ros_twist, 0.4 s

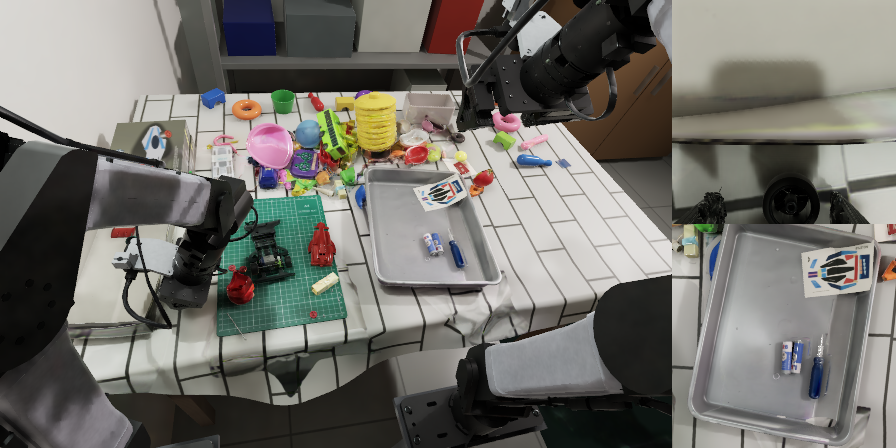R 280 -278 322, 48 -1 -88, -1 -100 1, 94. L 261 188 23, 8 43 -90, 98 -18 0, 42. Camera -67 27 578, 61 -18 -77, -20 -98 7

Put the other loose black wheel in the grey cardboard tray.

right_twist: {linear: {x: 0.000, y: 0.000, z: 0.000}, angular: {x: 0.00, y: 0.00, z: 0.00}}
right_gripper: {position: 0.094}
left_twist: {linear: {x: -0.002, y: -0.002, z: -0.002}, angular: {x: 0.00, y: 0.00, z: 0.00}}
left_gripper: {position: 0.042}
